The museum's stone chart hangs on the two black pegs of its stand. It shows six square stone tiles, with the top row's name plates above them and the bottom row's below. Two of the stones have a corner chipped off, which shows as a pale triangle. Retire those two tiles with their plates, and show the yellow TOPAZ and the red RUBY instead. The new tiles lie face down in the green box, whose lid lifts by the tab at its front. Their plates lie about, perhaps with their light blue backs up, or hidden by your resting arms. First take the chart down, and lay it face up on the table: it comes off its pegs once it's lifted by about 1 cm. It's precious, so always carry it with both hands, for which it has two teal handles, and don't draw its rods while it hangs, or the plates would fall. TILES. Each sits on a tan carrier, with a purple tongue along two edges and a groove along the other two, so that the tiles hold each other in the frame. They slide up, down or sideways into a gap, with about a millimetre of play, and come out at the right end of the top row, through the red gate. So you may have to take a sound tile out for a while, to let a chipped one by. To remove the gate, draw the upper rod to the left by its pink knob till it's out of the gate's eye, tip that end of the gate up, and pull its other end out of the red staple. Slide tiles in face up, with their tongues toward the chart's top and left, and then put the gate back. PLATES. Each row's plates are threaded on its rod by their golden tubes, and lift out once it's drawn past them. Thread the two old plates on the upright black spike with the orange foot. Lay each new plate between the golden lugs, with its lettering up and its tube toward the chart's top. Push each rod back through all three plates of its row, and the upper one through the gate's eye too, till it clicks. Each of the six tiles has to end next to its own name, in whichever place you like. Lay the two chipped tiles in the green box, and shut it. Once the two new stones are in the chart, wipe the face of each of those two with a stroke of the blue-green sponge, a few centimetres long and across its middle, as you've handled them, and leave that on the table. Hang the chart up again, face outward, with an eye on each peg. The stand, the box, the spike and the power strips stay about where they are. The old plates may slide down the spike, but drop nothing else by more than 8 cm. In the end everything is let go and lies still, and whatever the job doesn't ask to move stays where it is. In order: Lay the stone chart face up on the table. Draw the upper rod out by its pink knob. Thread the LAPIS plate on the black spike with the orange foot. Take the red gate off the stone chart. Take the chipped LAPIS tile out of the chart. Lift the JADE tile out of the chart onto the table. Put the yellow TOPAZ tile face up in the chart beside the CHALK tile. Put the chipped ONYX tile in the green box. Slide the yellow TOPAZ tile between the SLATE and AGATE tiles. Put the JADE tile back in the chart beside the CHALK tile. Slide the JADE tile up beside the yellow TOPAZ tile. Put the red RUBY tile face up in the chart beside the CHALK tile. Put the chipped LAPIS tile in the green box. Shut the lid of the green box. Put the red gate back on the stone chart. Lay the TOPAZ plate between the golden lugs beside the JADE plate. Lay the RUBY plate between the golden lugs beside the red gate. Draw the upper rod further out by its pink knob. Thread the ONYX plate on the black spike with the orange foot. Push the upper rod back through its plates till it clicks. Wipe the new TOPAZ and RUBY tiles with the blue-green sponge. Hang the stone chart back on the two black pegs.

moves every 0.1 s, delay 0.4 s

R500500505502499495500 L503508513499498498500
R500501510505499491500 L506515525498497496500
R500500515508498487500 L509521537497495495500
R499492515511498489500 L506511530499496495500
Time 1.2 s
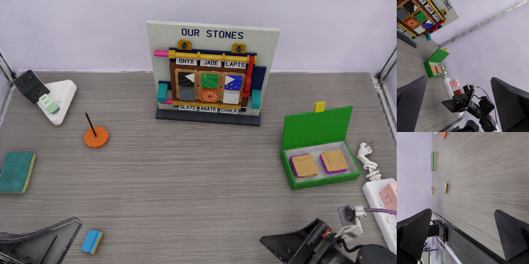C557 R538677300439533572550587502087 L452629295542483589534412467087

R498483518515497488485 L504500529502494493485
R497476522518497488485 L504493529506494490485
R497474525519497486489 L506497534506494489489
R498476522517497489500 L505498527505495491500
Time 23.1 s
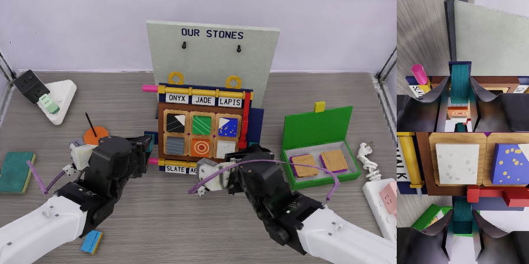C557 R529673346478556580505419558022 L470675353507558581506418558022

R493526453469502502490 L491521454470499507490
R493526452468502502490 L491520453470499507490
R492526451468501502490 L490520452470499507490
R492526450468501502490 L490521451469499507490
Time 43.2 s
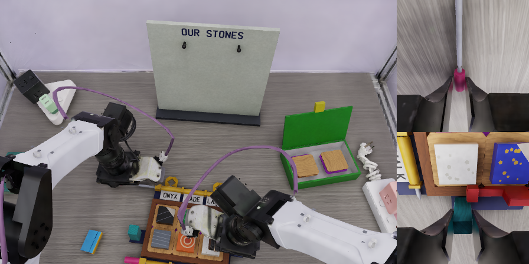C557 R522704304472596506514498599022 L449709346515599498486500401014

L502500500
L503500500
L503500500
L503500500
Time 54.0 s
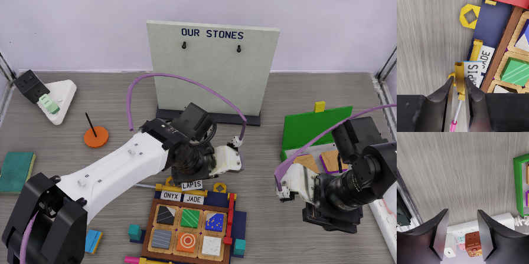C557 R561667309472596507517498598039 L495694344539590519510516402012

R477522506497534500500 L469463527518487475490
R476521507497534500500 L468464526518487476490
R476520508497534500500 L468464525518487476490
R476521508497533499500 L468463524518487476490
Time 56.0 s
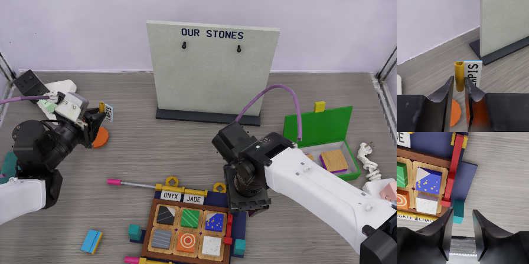C557 R523691321498599516600502502026 L440668378546500589588511454012

R496513502502507498500 L477483504508491492490
R498509501502505499500 L481488502506492494490
R500507500501503498500 L484492501505494496490
R501505499 L486496500504494497490
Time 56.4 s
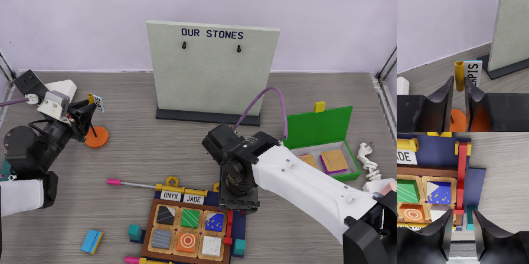C557 R520694322500599516599501490026 L436665380541490591591504459012

R502505498 L488499500504495498490
R502505498 L488499500504495499490
R502504498 L488496499503495499490
R502503498 L488493498503495499490
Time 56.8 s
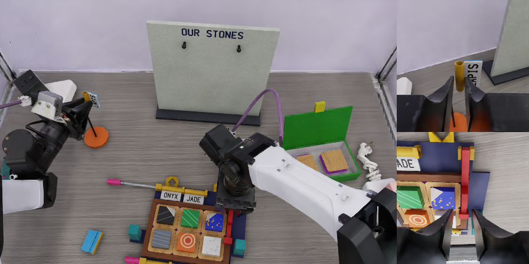C557 R519695323500599516599502487026 L435665381539487591592502461012

R502503498 L488491498504495499490
R502503498 L488491498503495499490
R502503498 L488491498503495499490
R502503498 L489494498502495499490
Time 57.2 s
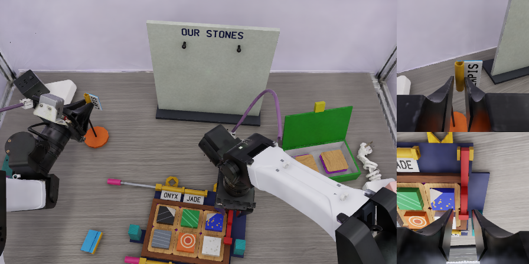C557 R519695323501599517599501487026 L435667381539486591592502461012

R501503498 L492495498502496499490
L497496497
L499496498
L501496499
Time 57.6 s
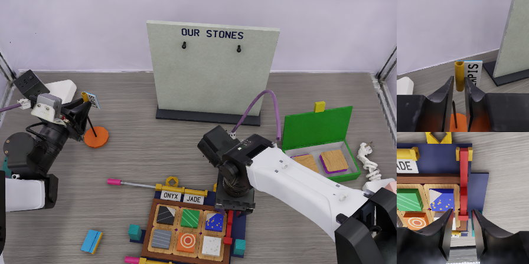C557 R520696323503598517599500486026 L432666381537484592593502463012

L501495499
L501496499
L501496499
L501497500
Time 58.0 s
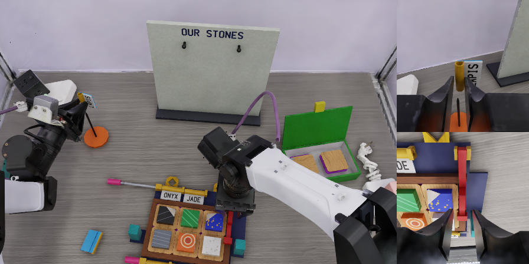C557 R520696322503599517599499486026 L431666381534484593594502466012

hold
hold
hold
hold
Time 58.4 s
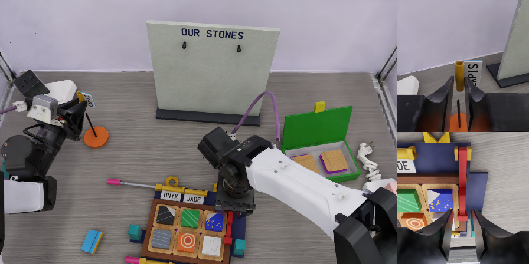C557 R520696322503599517599499486026 L431665381534483592594502466012

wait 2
R500504500 L499506500502501499490
R500508501501500501500 L497509499504501499490
R500510501 L496511499505501498490
R499508502 L496516500503501498490
R498506503 L498519499
R498507504 L500517499
R499509503 L500517499
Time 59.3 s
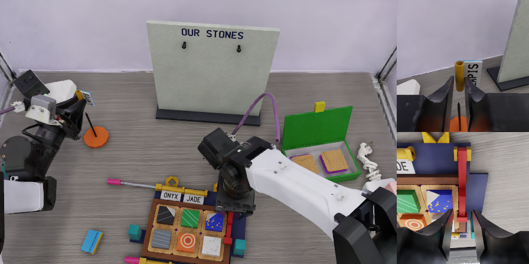C557 R520698322503599517599499486026 L431663381534478592594503466012

R499510502 L500520499
R499507502 L500519499
R499504502 L500517499
R499501503 L500515499
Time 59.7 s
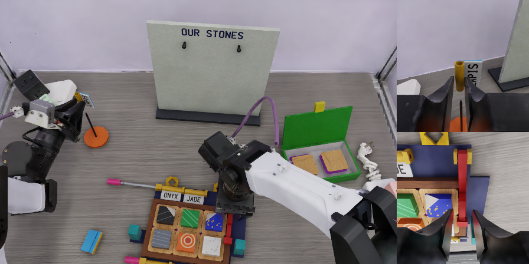C557 R520700322503598517599500486026 L430666381534477591594502466012

R499500502 L500514499
L500512499
L500506499
R500500501500501500473 L500498499504500500490
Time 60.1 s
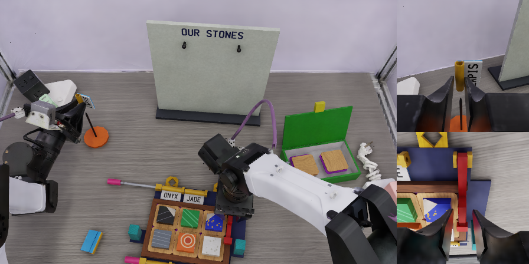C557 R520702322502598517599500486026 L430667381534478591594502466012

R500500501500501500473 L500494499505500500490
R500500501500501500483 L500493499505500500490
R500499501500501501491 L500493499505499500490
R500499501500501500491 L500494499505499500490
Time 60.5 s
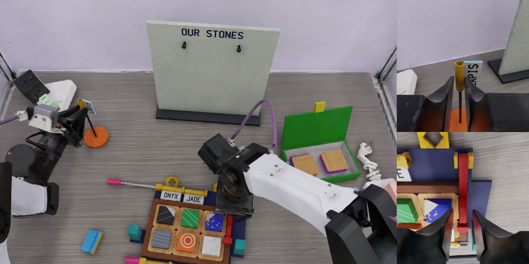C557 R520702323502598518599500486013 L430672381534481592594500465012

R500500501500500500491 L500494499505499500490
L500494499505499500490
L500494499505499500490
L500494499505499500490
L500494499505500500490
L500494499505500500490
L500494499505500500490
L500494499505500500490
L501494499505500500490
L501494499505500500490
L501494499505500500490
L500494499505500500490
L500494499505500500490
L500494499505500500490
L500494499505500500490
L500494499505500500490
R499496499505501500491 L500496500501500501490
R499494498511501499491 L500499500500500502490
R500491497516501498491 L500503501
R500489496520501498491 L500506501498500502490
R500488495521502497491 L501511501497500502490
R500488495521502498491 L501517501496500502490
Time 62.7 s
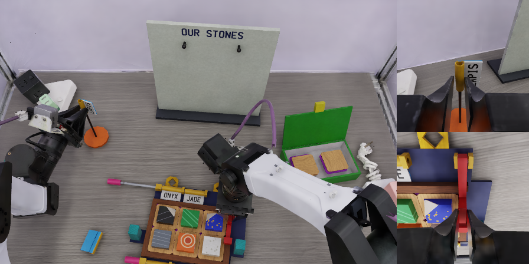C557 R520702323503598518599500486010 L430672380535481592594500465012

R501490496516502499491 L501523501494500501490
R501493498510502500491 L500528502493500501490
R501495500506502501491 L500528501493500501490
R501496500504502501491 L500524501494500501490
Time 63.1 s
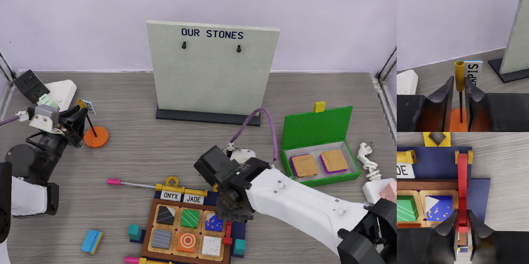C557 R520699321506593535599499487010 L430672381535481592594502465012

R502495505504502501491 L500518501495500501490
R503494510504502501491 L500516501496500500490
R503493515504502501491 L500516501496500500490
R504492520504501501491 L500516501496500500490
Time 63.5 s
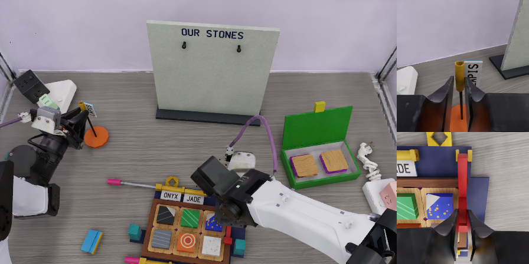C557 R519699321507591540599499486010 L430675381535484592594502465012

R503489525504501501491 L500513501496500500490
R502487527504500500491 L499508501
R501482525502499500491 L499504501
R501479520499498499491 L500504501
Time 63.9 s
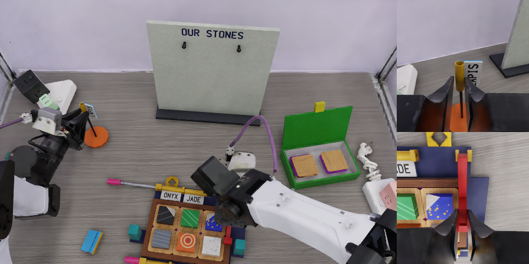C557 R520699322507591541599499485010 L430677381535485593594502465012

R503474515496497499491 L501504501
R505473510492497499491 L500504501
R517480495490496499491 L500504501
R529487482489496499491 L500504501
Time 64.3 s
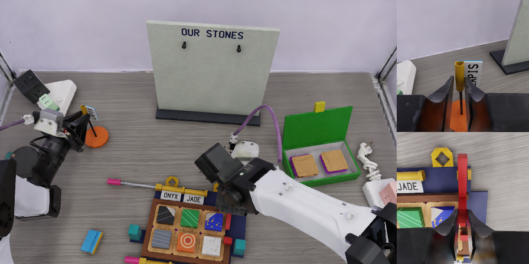C557 R520694330506590543598502482010 L430678381535486593594502465012

R541497470488496498491 L500504501
R546498465489496499491 L500504501
R535494471493496501491 L500503501
R532495473494496502491 L500503501
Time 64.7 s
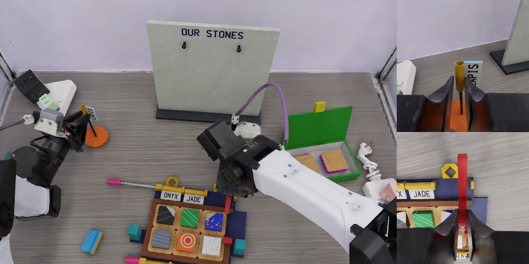C557 R523690333506592538598501482010 L430678381535486593594502465012

R532499473494495502491 L500503501
R530502475493495501491 L500503501
R532503475494495502491 L500503501
R533503476494496502491 L500503501
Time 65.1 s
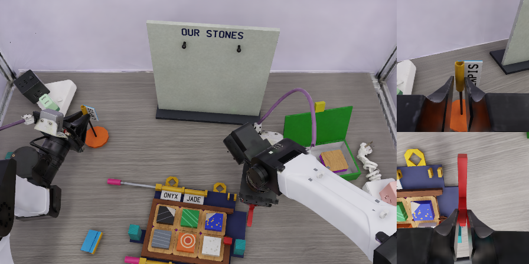C557 R534690327507595532598499481010 L430679381535486593594502465012

R537507471493495502491 L499503501
R526503479495495502491 L500503501
R523504481496495503491 L500503501
R520506482496495503491 L500503501
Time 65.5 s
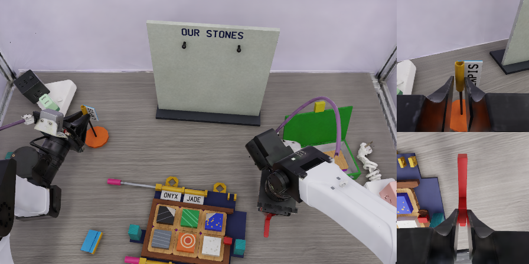C557 R544692320507597525598498481010 L430679381535486593594502465012

R522508480496495503491 L500503500
R517505484497496502491 L500503500
R509507491499495503491 L500503500
R502509495500495503491 L500503500
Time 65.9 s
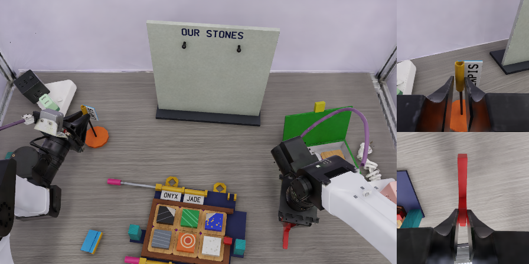C557 R553695314506598520598498481010 L430678381535486593594502465012

R501512495500495503491 L500502500
R500511496500496502491
R500508497500497502491
R500505497500497502491
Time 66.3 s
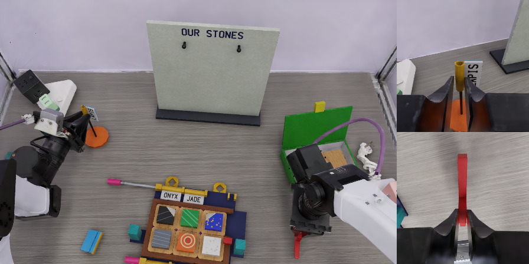C557 R558698311505598517598498482010 L430679381535487593594502465012

R500503497500497502491
R500505496499497501491
R500508495499497501491
R500510495499497501491
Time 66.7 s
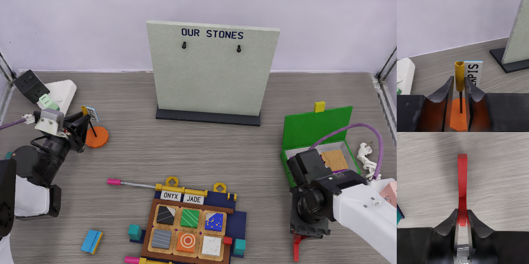C557 R558700311504598518598499483010 L430679381535487593594501465012

R501512495498498501491
R501509496498498501491
R500507496498498501491
R500504496499497501491
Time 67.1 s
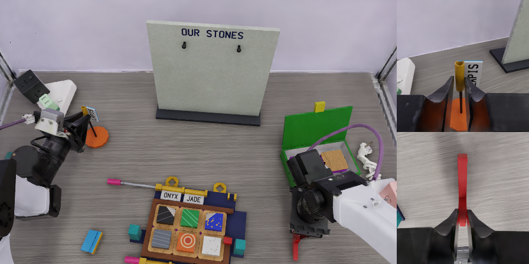C557 R558701311504598519599499483010 L430679381535487593594501465012

R501504495499497501491
R501503494498497501491
R501503494498498501491
R500502495
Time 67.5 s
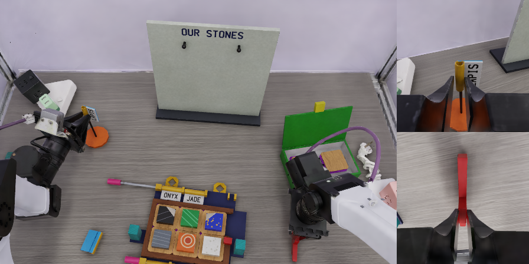C557 R558702311504598519599499483010 L430679381535487593594501465012

R500501496
R500501496
R500501496
R501501496
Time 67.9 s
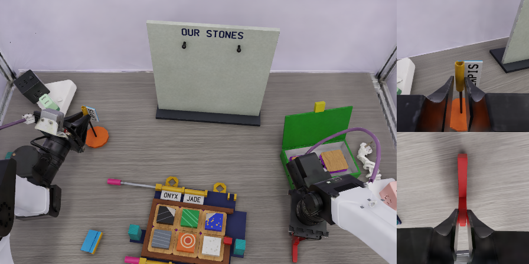C557 R558703311503598518599500484010 L430679381535487593594501465012

R501501496
R501501496
R501501497
R501501497
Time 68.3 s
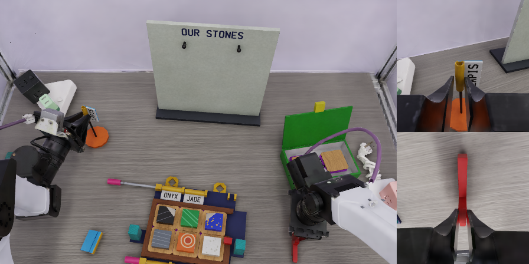C557 R558703311503598519599500485010 L430679381535487593594501465012

R501501497
R501501497
R501501497
R501501497499500500516 L500500500500500500525
R501501497499500500516 L500500500500500500525
R501501497499500500514 L500500500500500500523
R499497505
R497495510503500501500
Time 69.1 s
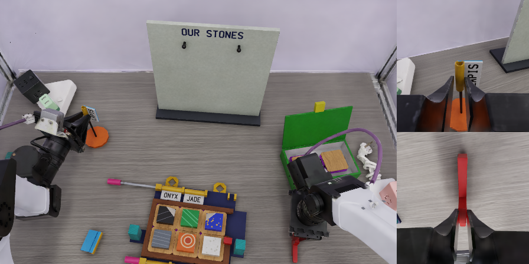C557 R558703311503598519599500485010 L430679381535487593594501465013

R497495510503500501500
R497495510503500501500
R497486510503500501500
R498477509503500500500
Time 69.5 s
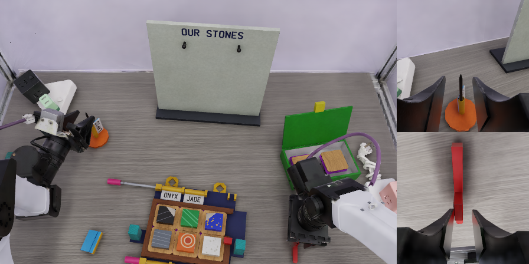C557 R558705307503599515599499485025 L430679381535487593594501465035

R499472505 L497497493496500502500
R500471500 L495494486491500503500
R502474496 L493492479487500505500
R502478495 L492491475485500506500
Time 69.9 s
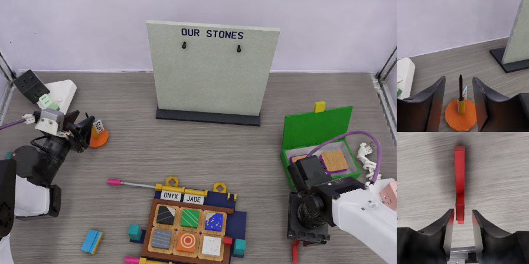C557 R558702310503599517599500485025 L430679381535487593594501465035

R489478498503500499500 L491499476484500506500
R475477501507500499500 L493512476482501505500
R468476504510500499500 L496520478481502504500
R460480506512501499534 L499523483484502502500
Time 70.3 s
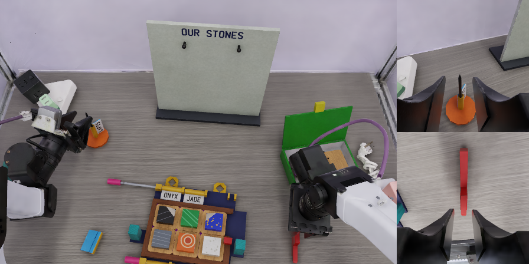C557 R557695311502598517599500485025 L428673377534493594594503467035

R460486508513504498534 L501521487488503501500
R458490511515505498525 L502519491492503500500
R469494511512506498500 L502516492494503500500
R468498515513507498500 L502512493496502499500
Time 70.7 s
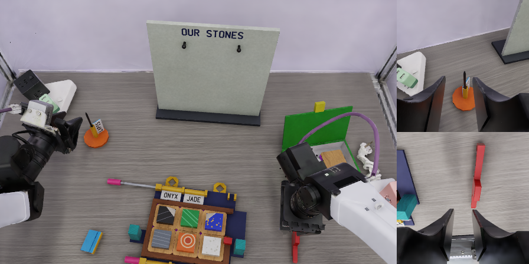C557 R547690311501597524599501490045 L426671372532506595595504468035

R465500517514507499500 L502511494496502499500
R456500518517506499500 L502509495497502499500
R450501518518505500500 L501504497
R451501521519506500500 L501502499
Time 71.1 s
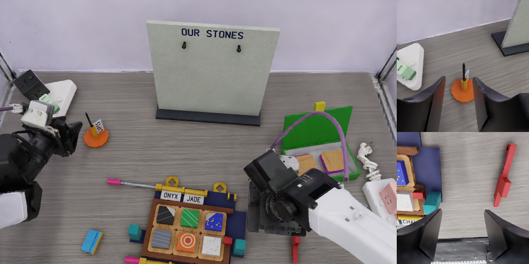C557 R537689312504595532599499490058 L426674371533510594594502467035

R456501521518506500500
R462504520517506501500
R470505518515506501500
R476505516514506501500
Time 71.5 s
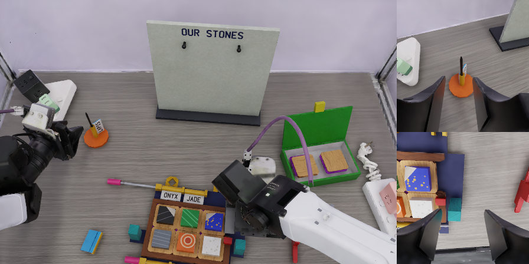C557 R525691313505591540600498491058 L426675370534511593594501465035

R479504515512505501500
R482500513511504502500
R487501511509503502500
R491502510508503502500
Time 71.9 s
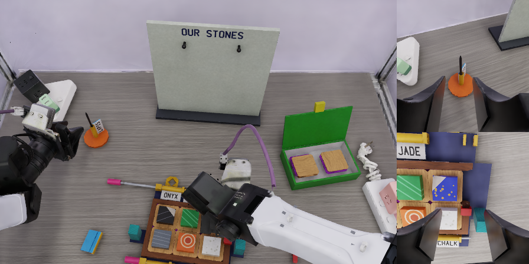C557 R516694316507587549599498489058 L426675370534511593594501465035

R493504508507503502500
R494507506506503501500
R496510505505503500500
R498512503505502499500
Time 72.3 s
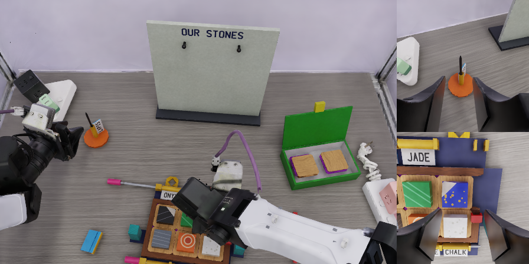C557 R512696318507585552599499488058 L426675370534511593594501465035

R500510502504502499500
R501507501504502499500
R502505500504502499500
R502505500504502499500
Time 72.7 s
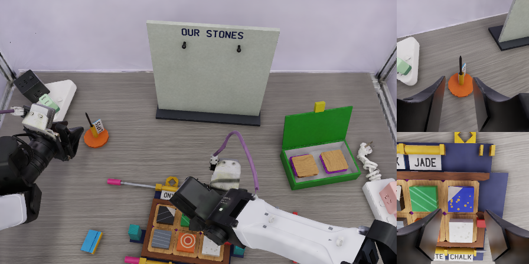C557 R511697319506584554599501487058 L426675370534511593594501465035

R503505500503502498500
R502505500503502498500
R502504500503502498500
R502504500
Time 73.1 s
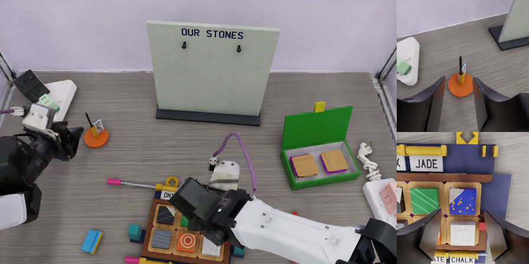C557 R510698319506584555599501487058 L426675370534511593594501465035

R502502500
hold
hold
hold
